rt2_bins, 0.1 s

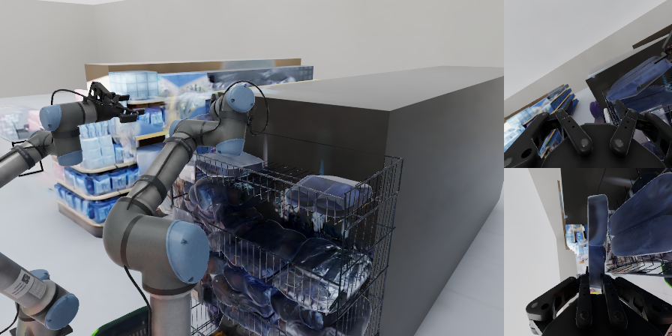R 563 -18 1415, 38 86 -33, -18 -28 -94, 20. L 416 220 1452, 100 7 3, 8 -88 -47, 87. Camera -279 -1003 1648, 69 65 -31, 68 -73 0

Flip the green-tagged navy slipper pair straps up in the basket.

0 126 129 130 129 129 128 254 127 128 129 131 120 130 0
